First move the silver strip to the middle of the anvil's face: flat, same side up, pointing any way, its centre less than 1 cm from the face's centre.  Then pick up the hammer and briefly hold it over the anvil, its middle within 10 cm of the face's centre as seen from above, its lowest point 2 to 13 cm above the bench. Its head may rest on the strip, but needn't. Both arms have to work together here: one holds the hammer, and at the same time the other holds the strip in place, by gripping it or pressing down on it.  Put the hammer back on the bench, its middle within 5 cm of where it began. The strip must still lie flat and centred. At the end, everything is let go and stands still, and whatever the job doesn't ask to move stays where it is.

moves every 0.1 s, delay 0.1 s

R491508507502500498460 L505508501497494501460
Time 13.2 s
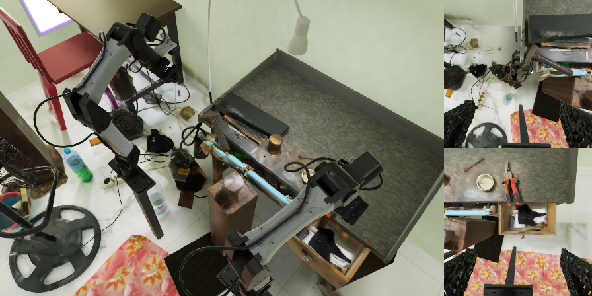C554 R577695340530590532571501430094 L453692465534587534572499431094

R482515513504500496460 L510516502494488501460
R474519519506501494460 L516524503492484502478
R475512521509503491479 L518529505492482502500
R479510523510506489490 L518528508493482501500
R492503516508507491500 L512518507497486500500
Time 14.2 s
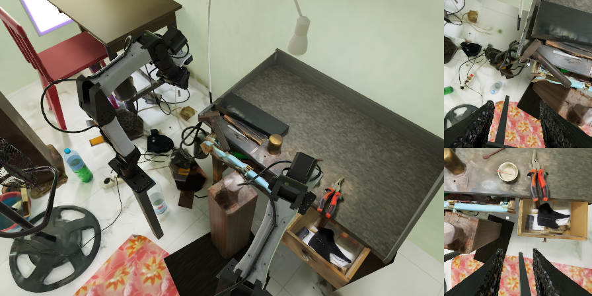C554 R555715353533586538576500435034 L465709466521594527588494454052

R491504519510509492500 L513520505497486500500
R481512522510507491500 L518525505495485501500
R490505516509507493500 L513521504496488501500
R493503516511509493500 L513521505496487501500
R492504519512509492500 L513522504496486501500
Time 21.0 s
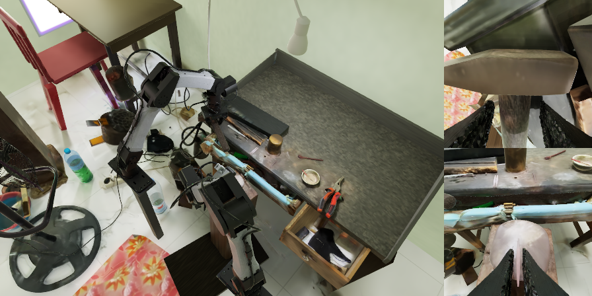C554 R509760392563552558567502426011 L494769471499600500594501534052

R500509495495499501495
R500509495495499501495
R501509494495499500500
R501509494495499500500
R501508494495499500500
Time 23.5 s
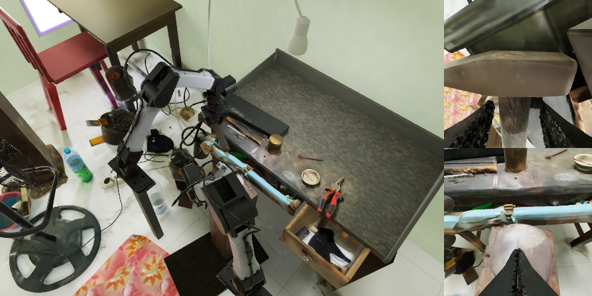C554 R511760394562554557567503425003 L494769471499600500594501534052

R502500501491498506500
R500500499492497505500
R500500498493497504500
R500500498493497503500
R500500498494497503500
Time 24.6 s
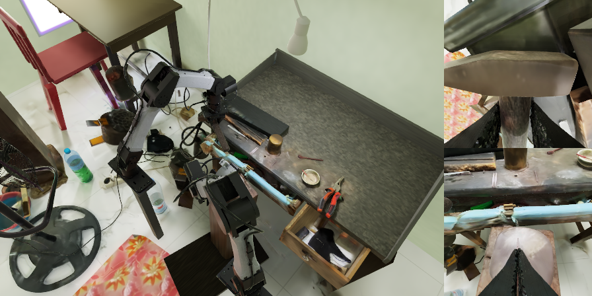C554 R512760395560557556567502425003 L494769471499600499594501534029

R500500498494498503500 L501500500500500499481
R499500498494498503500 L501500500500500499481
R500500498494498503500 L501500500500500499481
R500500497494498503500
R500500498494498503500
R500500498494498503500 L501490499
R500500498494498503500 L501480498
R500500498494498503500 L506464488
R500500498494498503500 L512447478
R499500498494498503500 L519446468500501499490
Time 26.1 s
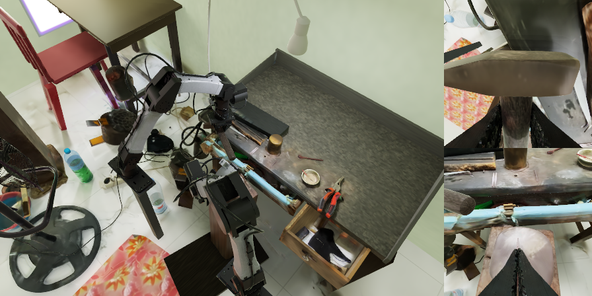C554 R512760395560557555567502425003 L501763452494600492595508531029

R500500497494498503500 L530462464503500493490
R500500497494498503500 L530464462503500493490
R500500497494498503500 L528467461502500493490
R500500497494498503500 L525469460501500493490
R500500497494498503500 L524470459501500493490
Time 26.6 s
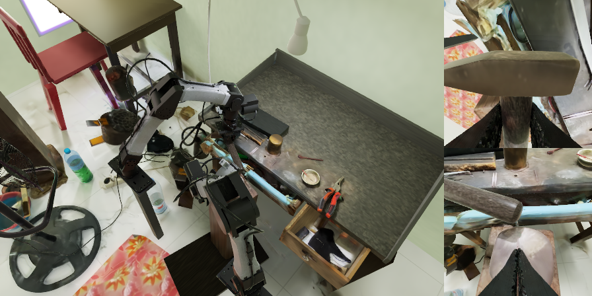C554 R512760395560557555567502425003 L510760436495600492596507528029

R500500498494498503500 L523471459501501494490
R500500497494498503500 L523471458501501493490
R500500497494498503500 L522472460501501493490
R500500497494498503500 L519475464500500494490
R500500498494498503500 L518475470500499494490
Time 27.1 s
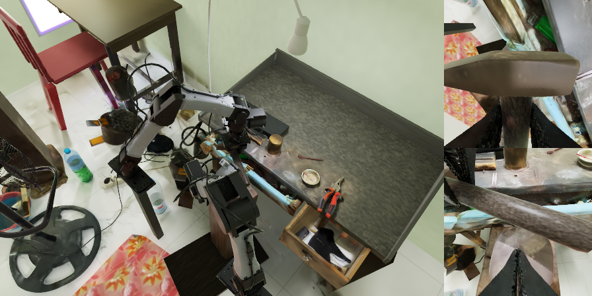C554 R512760395560557555567502425003 L514759420496600491597506525029

R500500497494498503500 L516476476500499494490
R500500498494498503500 L514479480501500495490
R500500498494498503500 L512481482501500496490
R500500497494498503500 L512481484501500496490
R500500497494498503500 L511482486500501496490
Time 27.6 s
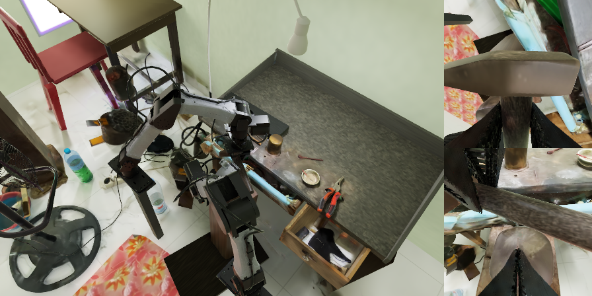C554 R512760395560557555567502425003 L517757413498600490597504526029

R500500497494498503500 L510484487500501496490
R500500498494498503500 L510485487500501496490
R500500498494498503500 L510485486500501496490
R500500497494498503500 L510485487500501496490
R500500497494498503500 L510485490501501496490
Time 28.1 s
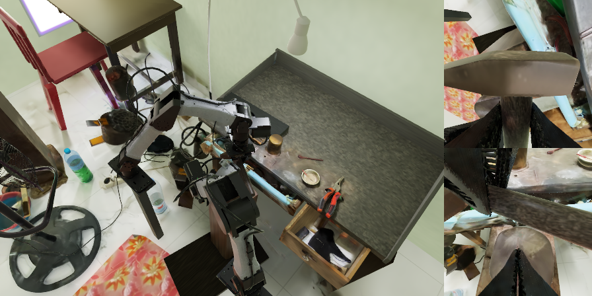C554 R512760395560557555567502425003 L518757410499599489597504525029

R500500497494498503500 L510485493501501496490
R500500498494498503500 L510485494501501496490
R499500498494498503500 L510485495501501496490
R499500498494498503500 L510485495501501496490
R500500497494498503500 L508487496501501497490
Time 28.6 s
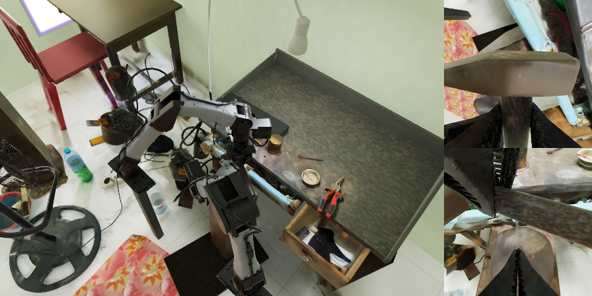C554 R512760395560558555567502425003 L519755409500599489597502525029

R500500497494498503500 L504492497
R500500498494498503500 L500496500
R500500498494498503500 L498499501
R500500497494498503500
R499500498494498503500
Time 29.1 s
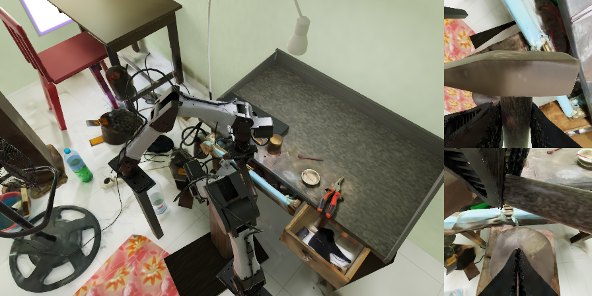C554 R512760395560558555567502425003 L520753408501599489597502524029

R500500498494498503500
R500500497494498503500
R500500498495498503500 L498500515501498499490
R500500497495498503500 L496500529503497500490
R500500497495498503500 L493500541504496500490
R500500498495498503500 L490500552504496500490
R500500498495498503500 L488500556505497501490
R500500497494498503500 L488500542505499501490
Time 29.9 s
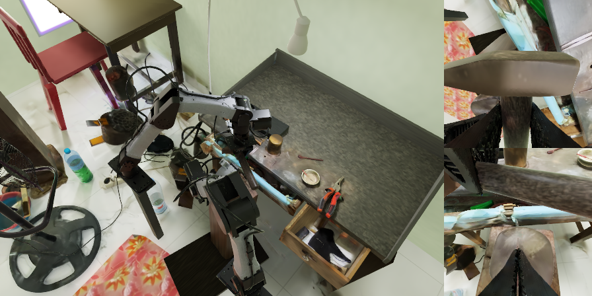C554 R512760395560558555567502425003 L519753420502600491595501531029

R499500498495498503500 L486500539505501501490
R500500497495498503500 L484500539504501501490
R500500497495498503500 L482501544504501502490
R500500497494498503500 L484500539504500501490
R500500498494498503514 L481500540505500502490
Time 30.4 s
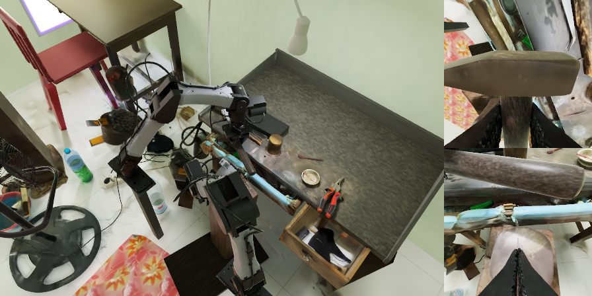C554 R512760395560558555567502425003 L516754435502600493594501535029

R500500497495498503507 L478501539505500502490
R499500498495498503500 L475502541505500502490
R497500499495497504500 L478501536505500501490
R498500498495497503500 L478498539505501500490
R498500498495498503500 L479497539505502498490
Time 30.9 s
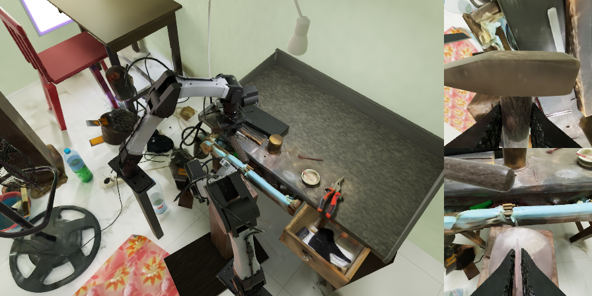C554 R512760395560558555566502425010 L508756448498600495592504538029

R498500498495498503500 L476497543505503498490
R498500498495497503500 L480495536505503497490
R498500498495498503500 L480494537506503497490
R498500498495497503500 L480495538506504496490
R498500498495498503500 L478496541505504496490
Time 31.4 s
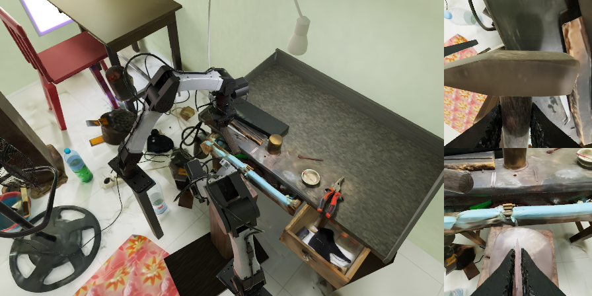C554 R512760395560558555566502425010 L501759460497600494592505538029

R498500498495497503500 L481494536505503496490
R499497499495498503500 L485502529505503496490
R499494501495498503500 L489512520505504497490
R498487502495497503500 L494516513505504497490
R497480504495497503500 L498515510505503497490
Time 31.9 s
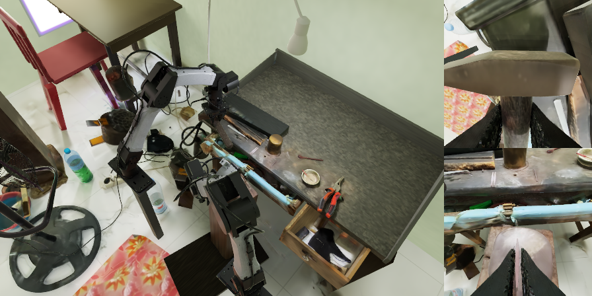C554 R512760395560559554566502425010 L494764468497600494593505538029

R497470504496498502500 L501512510505502497490
R497461503498498502500 L502511508505502497490
R497454501500498501524 L502510505505502498490
R497449500504499500524 L501510503504502499490
R496448502506500500513 L501507502504501500490
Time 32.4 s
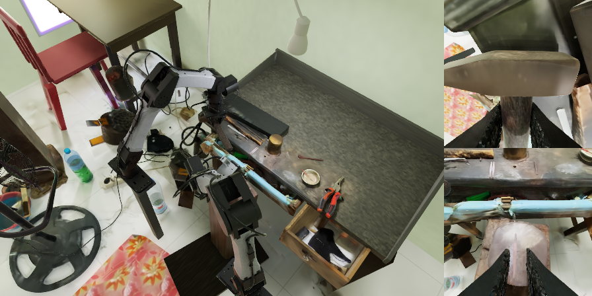C554 R511757393557566549568496427033 L495767469500600496593502537029

R498453503507500499500 L501506503504501500490
R496457503507500499500 L500506503503501500490
R496459503508501500500 L500506502503501500490
R496458504509501500500 L499506502503501500490
R496456505510501501500 L499506502503501500490
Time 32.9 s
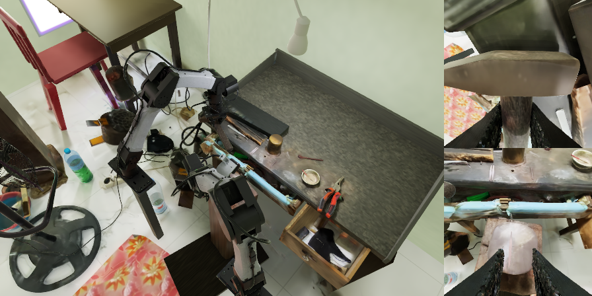C554 R510753391557567548568493427034 L495767469500600497593501537029

R497456505510501501500 L499505502503501500490
R497456506510501501500 L499505502503501500490
R497459507510501500500 L499503502
R498462508510501500500 L500501503
R498464508510501500500 L500500502
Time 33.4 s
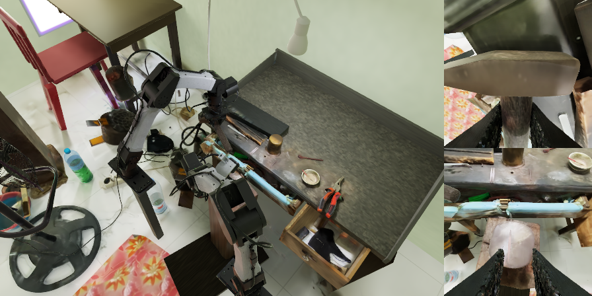C554 R509751389557567548569493427034 L495769469500600498593501536029

R499464509510501500500
R499464509511501500500
R499464510511501501500
R500467509510501500500
R502477506507502499500
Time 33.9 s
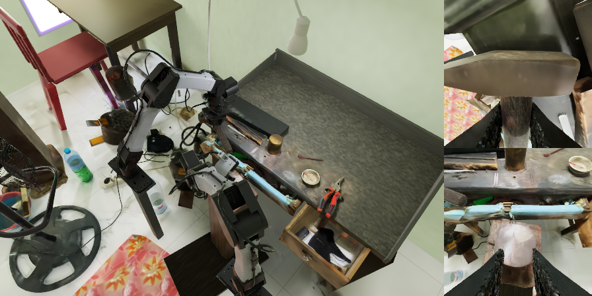C554 R508744391555565552569500427034 L495769469500600499593500536029

R503490502503501498500
R503499499
R502501499
R501502499
R500502499
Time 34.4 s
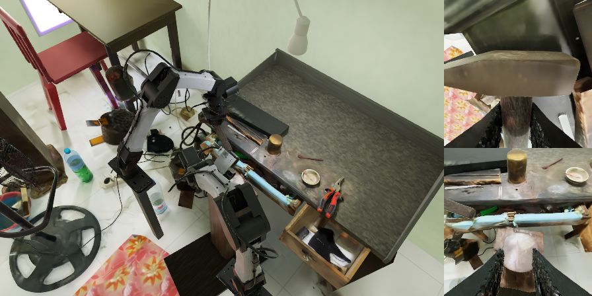C554 R509741392557562553568501426034 L495769469500600499593500536029

R500502499
R500502499
R500502499
R500502499
R500502499
R500502499
R500502499
R500502499
R500502499
R500502499
R500502499
R500502499
R500502499 L500500500500500500523
L500500500500500500523
L500500500500500500517
hold
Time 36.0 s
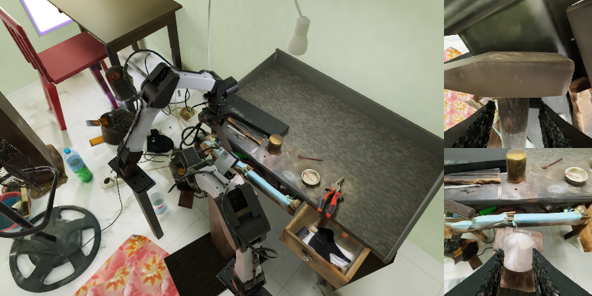C554 R509741392557563553568500426034 L496769470501600500593499536050

L498487498
L498475498
L498455498
L500439499
L498451499
L494472495498500503500
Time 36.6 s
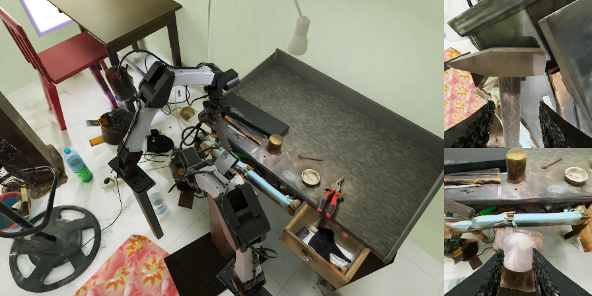C554 R509741392557563553568500426034 L498754472505600503593495536050

L489493492496499505500
L491501493495500505500
L494501495497500504500
L496501496497500503500
L498501497498500502500
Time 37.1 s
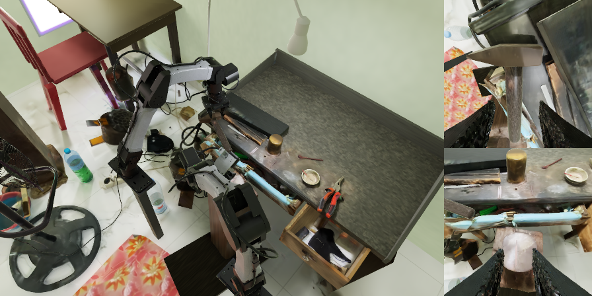C554 R509741392557563553568500426034 L495752470501600501593499536050

hold
L500503499
L500504499
L501504500
L501504500
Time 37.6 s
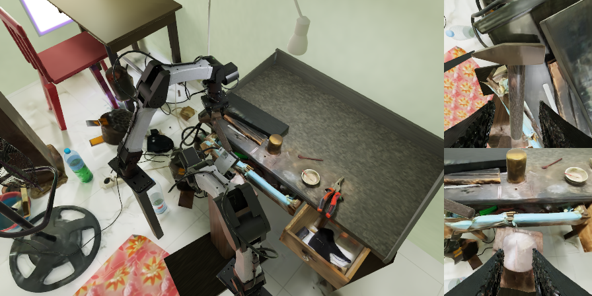C554 R509741392557563553568500426034 L495751469501600500593499536050

L501504500
L500504499
L500503499
hold
hold
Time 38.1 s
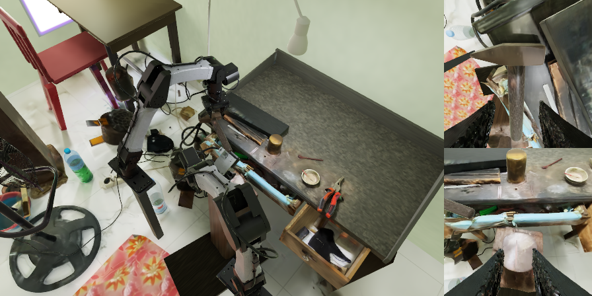C554 R509741392557563553568500426034 L495752470500600500593500536050

hold
hold
hold
hold
hold
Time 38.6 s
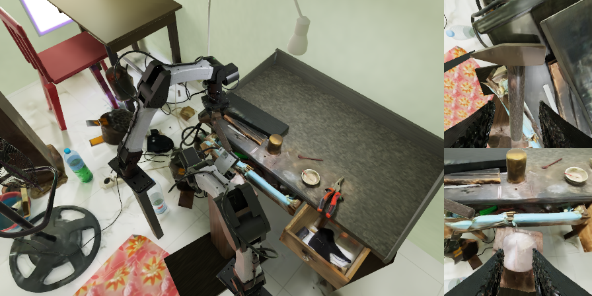C554 R509741392557563553568500426034 L495752470500600500593500536050

hold
hold
hold
hold
hold
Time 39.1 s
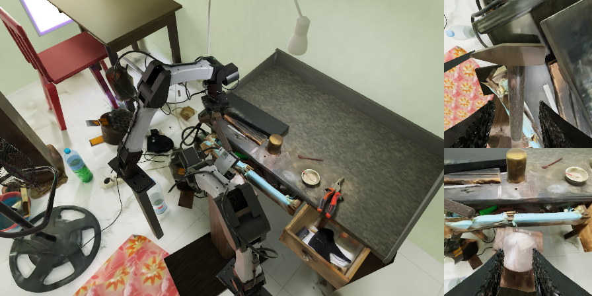C554 R509742392557563553568500426034 L495752470500600500593500536050

done
